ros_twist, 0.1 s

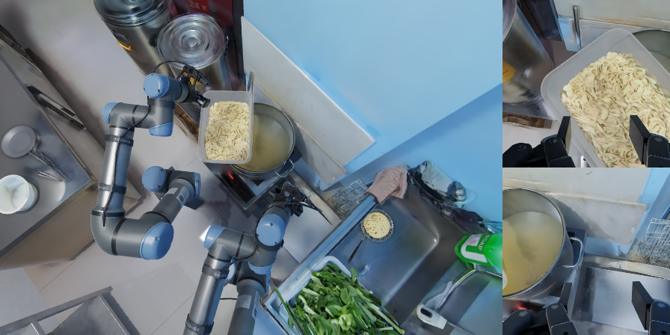R 389 -202 530, 54 16 -83, 24 -97 -3, 55. L 381 334 538, 47 9 -88, 20 -98 0, 54. Camera 182 -223 1510, 16 19 -97, 77 -64 0

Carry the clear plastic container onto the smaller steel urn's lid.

right_twist: {linear: {x: 0.032, y: 0.226, z: -0.133}, angular: {x: 0.07, y: -0.19, z: 0.49}}
right_gripper: {position: 0.055}
left_twist: {linear: {x: 0.014, y: 0.081, z: -0.147}, angular: {x: -0.03, y: 0.09, z: 0.60}}
left_gripper: {position: 0.055}
